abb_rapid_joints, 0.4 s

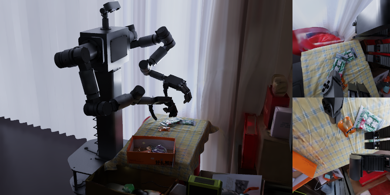R joints -76 89 -165 86 142 20 27, 380 15 101, 19 -14 -97, -84 -54 -8, 88, tips -59 -44 148, -85 -144 146, -62 -164 144, -6 -90 64. L joints -17 103 -149 120 -25 -104 58, 416 183 169, -10 -2 -99, 97 24 -10, 97, tips -59 61 142, -81 169 130, -59 195 128, -11 105 32. Camera 907 -1738 897, -32 88 -34, 94 35 0
T_ROB_R: MoveAbsJ [-75.8,88.7,-164.9,86.4,142.4,20.3,26.5], vmax, fine, tool0;
T_ROB_R: g_MoveTo 87.9;
T_ROB_R: Set_thumb [-59.3,-44.2,148.1];
T_ROB_R: Set_index [-85.4,-143.7,146.4];
T_ROB_R: Set_middle [-62.0,-164.3,143.9];
T_ROB_R: Set_ring [-5.6,-90.0,63.7];
T_ROB_L: MoveAbsJ [-17.0,103.4,-149.5,120.5,-25.4,-104.2,58.3], vmax, fine, tool0;
T_ROB_L: g_MoveTo 97.3;
T_ROB_L: Set_thumb [-59.4,60.8,142.2];
T_ROB_L: Set_index [-81.0,169.1,130.4];
T_ROB_L: Set_middle [-59.5,195.4,128.0];
T_ROB_L: Set_ring [-11.4,105.1,31.6];

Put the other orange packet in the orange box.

T_ROB_R: MoveAbsJ [-79.8,99.3,-157.0,70.9,133.3,13.9,28.1], vmax, fine, tool0;
T_ROB_R: g_MoveTo 94.0;
T_ROB_R: Set_thumb [-59.3,-43.4,148.4];
T_ROB_R: Set_index [-86.6,-145.7,146.7];
T_ROB_R: Set_middle [-63.1,-166.2,144.1];
T_ROB_R: Set_ring [-5.6,-90.0,63.9];
T_ROB_L: g_MoveTo 98.5;
T_ROB_L: Set_thumb [-59.4,60.8,142.1];
T_ROB_L: Set_index [-80.7,168.4,130.4];
T_ROB_L: Set_ring [-11.3,105.1,32.2];
